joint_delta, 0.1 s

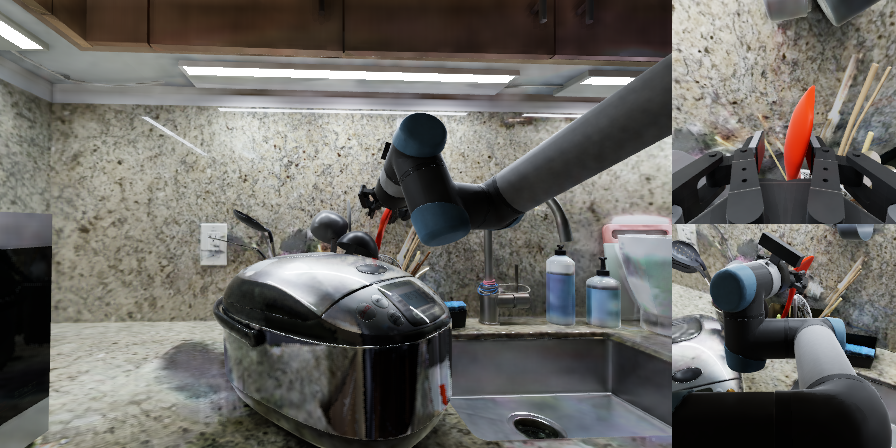R joints -209 -43 70 -181 -113 30, 813 -404 281, 54 -75 -39, -84 -45 -30, 36. Camera 516 296 253, 52 -86 1, -86 -52 0

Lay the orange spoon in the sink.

R498506491502501499499
